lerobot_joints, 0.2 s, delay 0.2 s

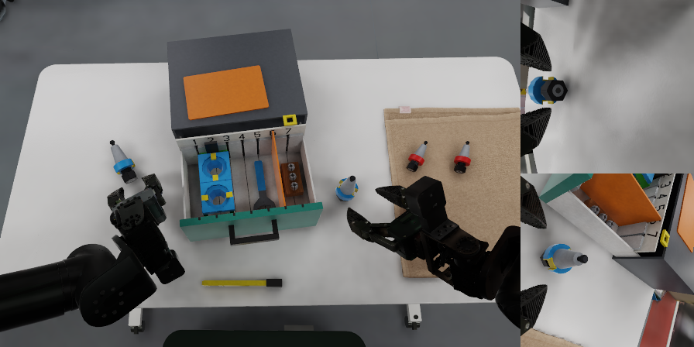R joints -63 -75 102 -118 -71 5 -17, 443 -201 75, 64 42 -64, 55 -84 0, 67. L joints -56 52 -100 -106 -84 26 -75, 494 275 41, 66 36 -65, -48 87 0, 45. Camera 174 -3 850, 39 1 -92, 0 -100 -1
{"right_j1.pos": -62.7, "right_j2.pos": -74.6, "right_j3.pos": 101.6, "right_j4.pos": -118.0, "right_j5.pos": -70.9, "right_j6.pos": 5.4, "right_j7.pos": -17.1, "right_grip.pos": 70, "left_j1.pos": -55.6, "left_j2.pos": 51.6, "left_j3.pos": -99.7, "left_j4.pos": -106.4, "left_j5.pos": -84.1, "left_j6.pos": 25.9, "left_j7.pos": -75.0, "left_grip.pos": 47}

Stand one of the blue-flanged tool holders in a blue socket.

{"right_j1.pos": -62.7, "right_j2.pos": -74.6, "right_j3.pos": 101.6, "right_j4.pos": -118.0, "right_j5.pos": -70.9, "right_j6.pos": 5.4, "right_j7.pos": -17.1, "right_grip.pos": 70, "left_j1.pos": -55.6, "left_j2.pos": 48.8, "left_j3.pos": -99.1, "left_j4.pos": -97.3, "left_j5.pos": -81.3, "left_j6.pos": 24.4, "left_j7.pos": -68.9, "left_grip.pos": 48}
